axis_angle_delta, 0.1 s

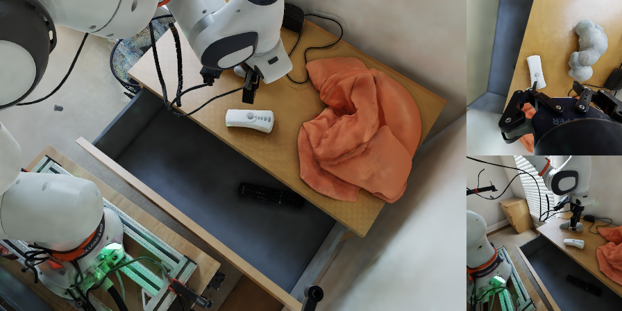R 519 -121 122, 6 2 -100, 93 36 7, 88. Camera 98 -351 938, 27 19 -94, 57 -82 0

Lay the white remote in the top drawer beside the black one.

position: -4.5 -1.9 0.9; rotation: -0.16 0.45 0.88 7.5
